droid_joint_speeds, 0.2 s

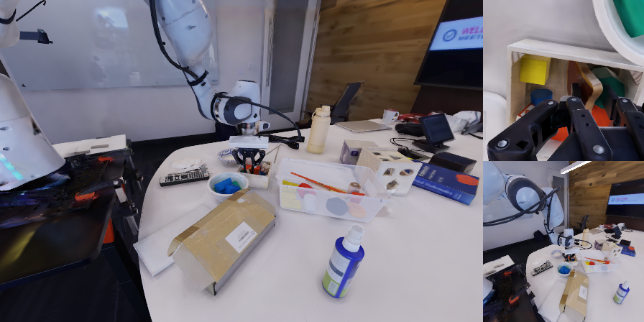R joints -18 60 17 -96 -35 153 -39, 644 -1 58, 4 -1 -100, -87 50 -4, 29. Camera 359 -603 454, 34 82 -47, 92 -38 0

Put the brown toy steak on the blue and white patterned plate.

[0.02, 0.00, -0.02, -0.01, -0.02, 0.02, 0.02, 0.68]
